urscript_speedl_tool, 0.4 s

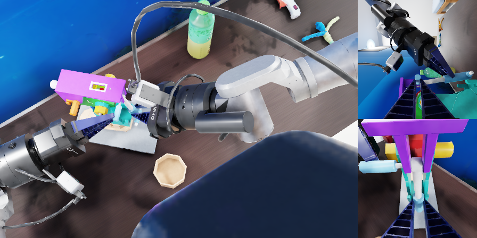R -98 738 244, -79 60 16, 20 -1 98, 18. L -137 662 202, 92 -3 40, 3 100 0, 10. Camera 878, 0 96 29, 100 0 0

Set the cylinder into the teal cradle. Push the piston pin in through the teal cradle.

speedl(in_tool([0.000, 0.000, 0.000, 0.00, 0.00, 0.00]), a=5) # right
rq_move(255) # right
speedl(in_tool([-0.015, 0.000, 0.010, 0.00, 0.00, 0.00]), a=5) # left
rq_move(255) # left
